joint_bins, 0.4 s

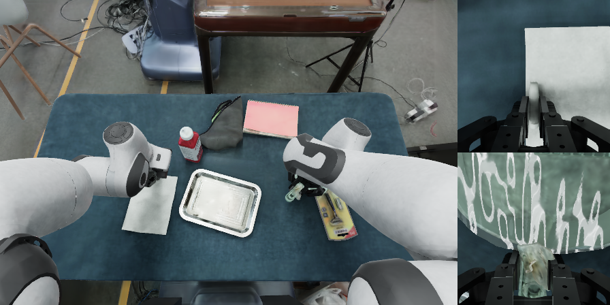R joints 4 19 -10 -134 21 136 -24, 446 -276 46, -22 22 -95, -70 -71 0, 22. L joints -3 24 -1 -133 1 157 48, 516 214 24, 0 0 -100, -99 13 0, 9. Camera 244 -38 860, 39 -1 -92, -2 -100 0

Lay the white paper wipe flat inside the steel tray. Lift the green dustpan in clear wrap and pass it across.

129 108 124 124 126 115 150 0 130 90 126 110 127 108 139 0
